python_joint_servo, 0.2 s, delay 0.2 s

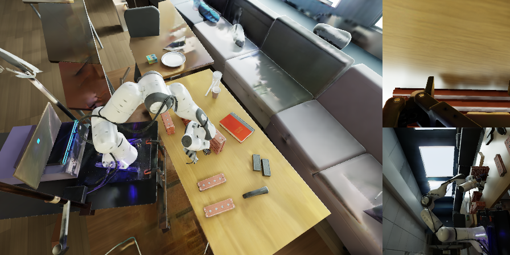R joints 15 45 -7 -119 130 160 -151, 547 69 11, 42 27 -87, -55 83 -1, 89. Camera 379 -481 1173, 6 53 -84, 100 -10 1
arm.servo_j([0.264, 0.788, -0.123, -2.078, 2.262, 2.800, -2.637])
arm.gripper.move(0.089)

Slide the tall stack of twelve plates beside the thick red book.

arm.servo_j([0.304, 0.820, -0.160, -2.050, 2.263, 2.780, -2.580])
